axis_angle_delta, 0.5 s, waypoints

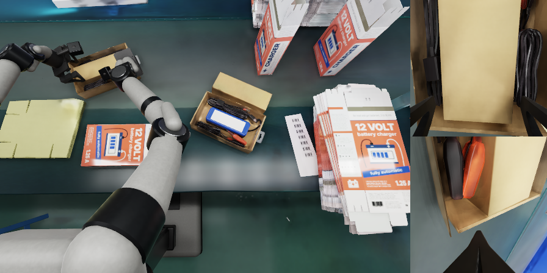R 633 21 87, 56 14 -82, 74 35 57, 0. L 612 245 84, 18 -24 -95, -91 -40 -8, 88. Camera 130 -278 788, 26 0 -96, -1 -100 -1

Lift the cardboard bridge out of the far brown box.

right position: 0.0 0.4 -1.9; rotation: 0.72 0.56 0.41 0.2
left position: -0.1 -0.3 -1.2; rotation: -0.38 0.75 -0.54 0.5; gripper: 9.0
